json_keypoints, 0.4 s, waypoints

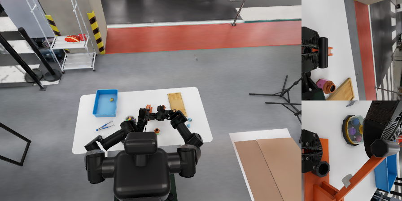R 524 -52 21, 24 82 -53, 96 -28 0, 0. L 524 -39 141, 85 -22 -48, -24 -97 1, 3. Camera -188 -29 1405, 54 -4 -84, -6 -100 1
{"right": {"points": [495.2, -149.9, 83.7, 514.0, -49.1, 20.6, 533.3, -54.6, 20.7]}, "left": {"points": [421.5, -13.3, 198.2, 520.8, -50.5, 140.9, 526.4, -28.0, 140.7]}}

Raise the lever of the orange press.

{"right": {"points": [483.0, -155.8, 64.4, 498.9, -57.7, -3.6, 518.1, -63.3, -4.3]}, "left": {"points": [452.7, -20.7, 241.3, 544.8, -55.5, 171.7, 550.2, -33.5, 171.5]}}
